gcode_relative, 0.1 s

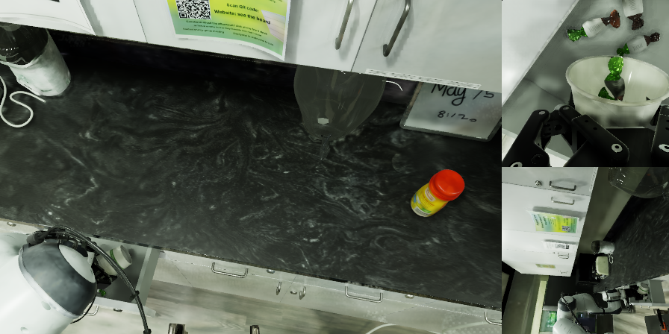R 382 315 -109, 8 -32 -94, 86 50 -10, 77. Camera 160 -94 1026, 44 0 -90, 1 -100 1

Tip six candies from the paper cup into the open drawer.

G91 G1 X0.1 Y0.3 Z0.2 A0.0 B0.0 C0.0 S76.1
